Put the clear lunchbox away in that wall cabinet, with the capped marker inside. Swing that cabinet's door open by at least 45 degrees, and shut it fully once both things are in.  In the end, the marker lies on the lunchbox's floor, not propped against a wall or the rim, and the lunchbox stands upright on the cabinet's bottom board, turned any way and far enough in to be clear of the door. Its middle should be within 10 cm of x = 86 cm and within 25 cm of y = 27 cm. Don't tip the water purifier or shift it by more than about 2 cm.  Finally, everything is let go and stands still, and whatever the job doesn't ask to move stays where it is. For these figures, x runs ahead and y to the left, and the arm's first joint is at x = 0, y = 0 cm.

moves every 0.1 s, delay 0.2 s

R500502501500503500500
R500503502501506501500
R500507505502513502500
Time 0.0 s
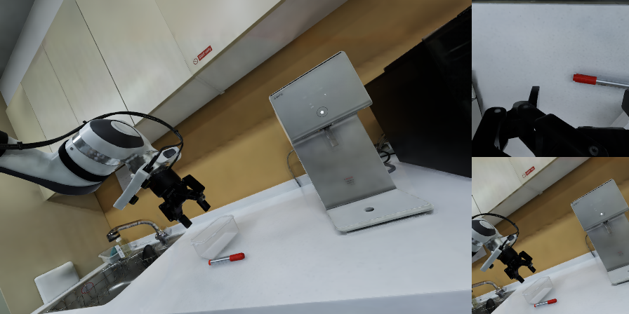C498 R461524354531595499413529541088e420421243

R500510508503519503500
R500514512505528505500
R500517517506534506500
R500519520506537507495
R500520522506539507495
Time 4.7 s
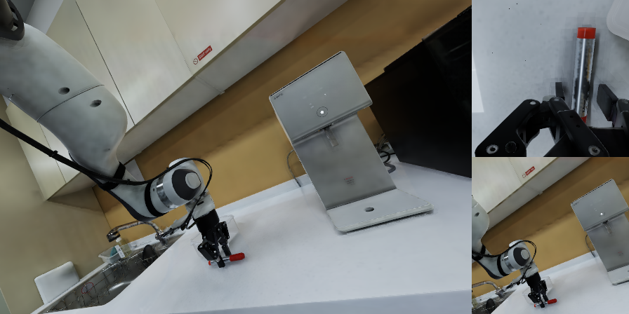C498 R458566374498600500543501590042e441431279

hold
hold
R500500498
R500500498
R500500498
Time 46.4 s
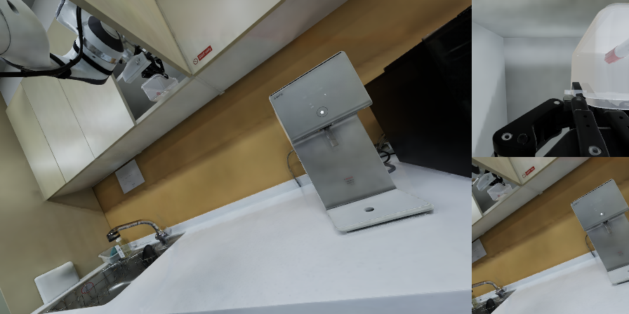C498 R472367432537520591408496538006e432434286

R500499516504499494494
R499499512502499495494
R498499509501499496494e504511513
R498497507501499496494
R497496505501499496494
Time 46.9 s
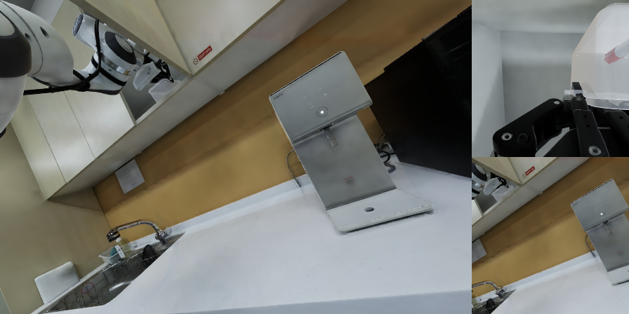C498 R475369438538515591408497539006e434439292

R497495505501499496494
R496495504501499496494
R496496505501499496494
R497496504501499497494
R498496503
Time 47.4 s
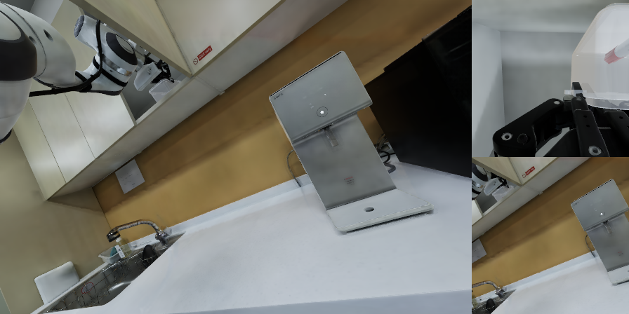C498 R475369439538514591408498539006e434439293

R499497501
R500498500
hold
hold
hold
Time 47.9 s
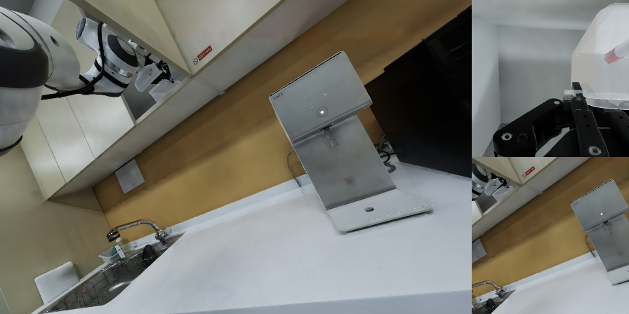C498 R474368440538513592408500538006e435441295

R500500499500500500524
R500501500500500500524
R500501500499500500523
R500503500499500501514
R500503500499500501505
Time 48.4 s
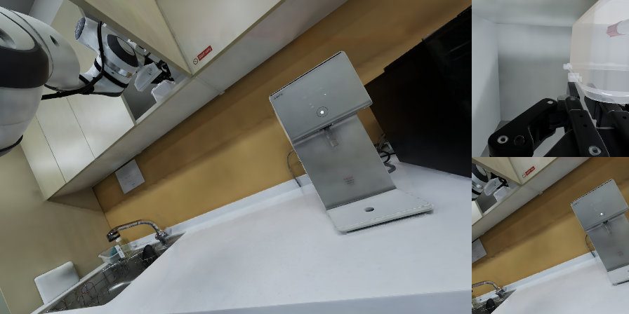C498 R474367440538512592408500538020e435441295

R500503500
R500503500
R500503500
R500503500
R500503500
R500503500
R500503500
R499499497
R498497495
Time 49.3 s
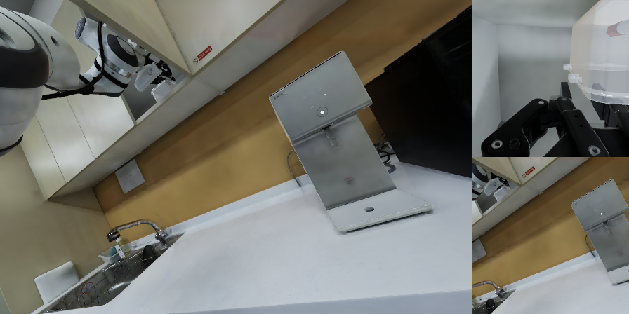C498 R474368440538512592408500538030e434440295

R494492485
R491488476
R483487458
R478488442
R475494431
R473503425
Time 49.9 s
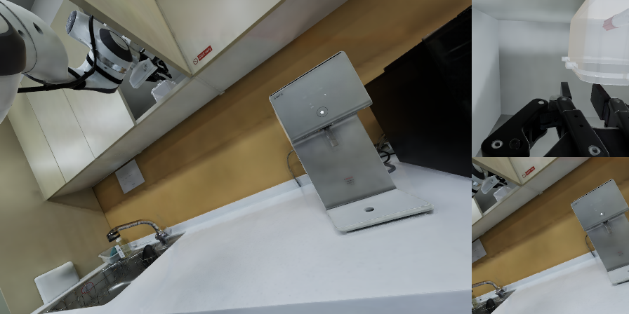C498 R471364435538512592408501539030e433436289

R477511435498497503500
R481515448499496503500
R485517468499496502500
R489515482500497501500
R492512492
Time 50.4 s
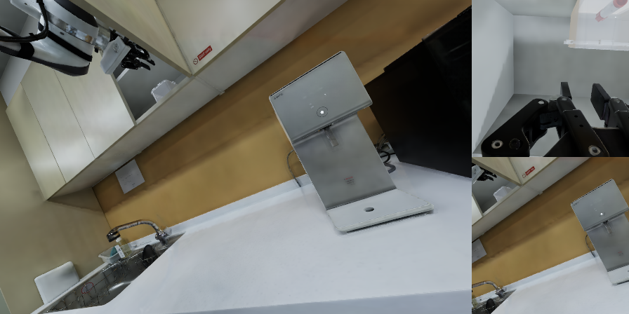C498 R464360412540513591408501540030e431424262

R495508497
R496503498
R497500498
R497499497
R499499497
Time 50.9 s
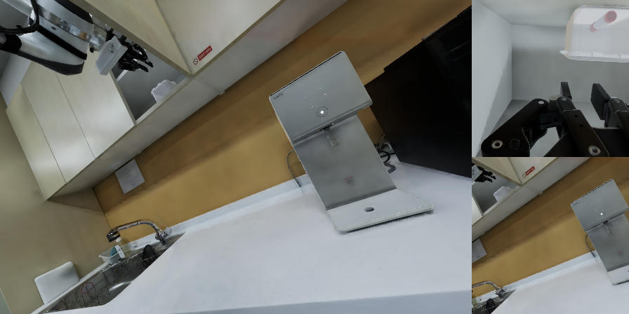C498 R462363411538514591408501538030e432422256

R500499498
hold
hold
hold
R501500502
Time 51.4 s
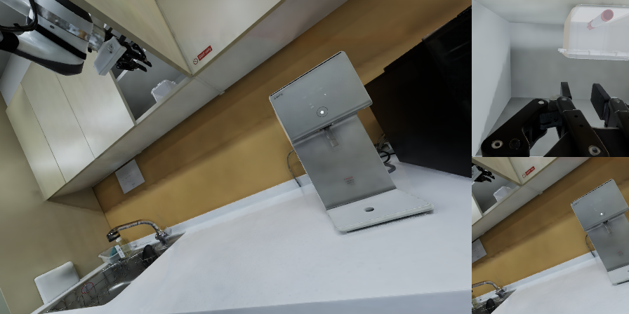C498 R462363410538513592407500538030e432422255

R501499502
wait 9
R501498500
hold
hold
hold
hold
hold
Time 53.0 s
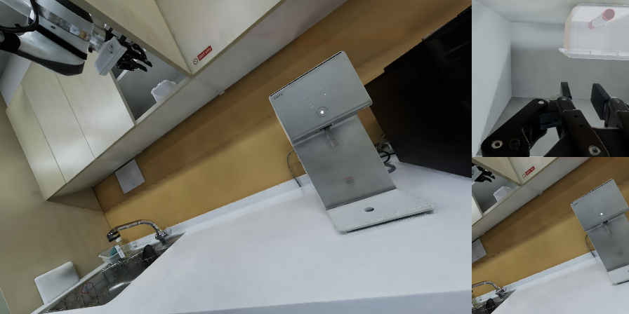C498 R462363410538512592408500538030e432422255

hold
R499507497500502500500
R499513494501505499500
R496530485503511498492
R494547476504515497492
R491566463506520497486
R489578452506523496492
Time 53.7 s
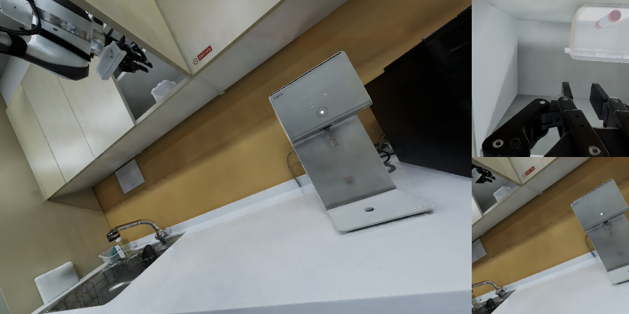C498 R462367410547507588412502547022e431422252

R488584442507526495486
R486585437509527494492
R491574434511524492489
R497563432513521489500
R508543431516515485500
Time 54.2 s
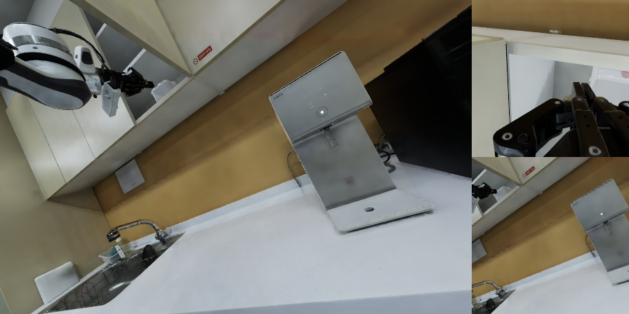C498 R459391400570498571429501570005e428421240

R516528429518510482500
R521515428519506479500
R522508426520504478500
R521505426520503477500
R518504427520502477500
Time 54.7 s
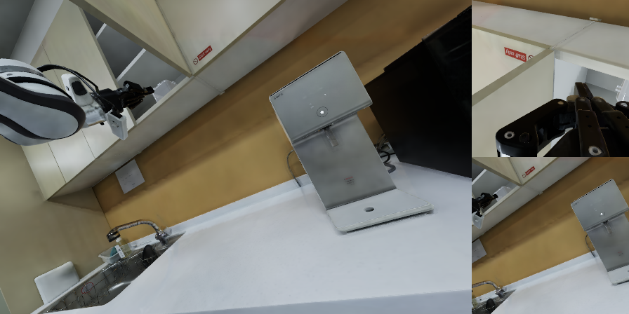C498 R464404381577468555441497581000e425423226

R522504431518501478500e479516455
R527504435517500480500e479515461
R538501440513500484500
R545499445510500488500
R546491454506500492500
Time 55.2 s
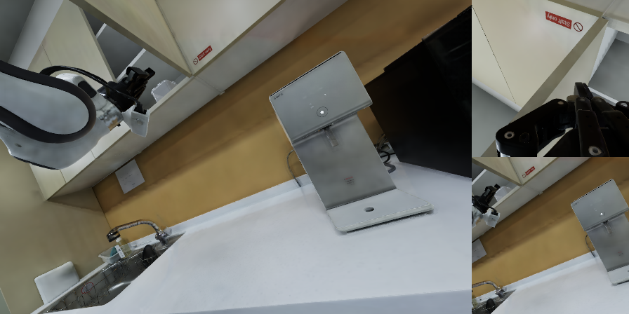C498 R477404361567440543442493581000e421426215

R542485461504500494500
R527479473501499496500
R515476482500498497500
R504477489
R498480494e487504495
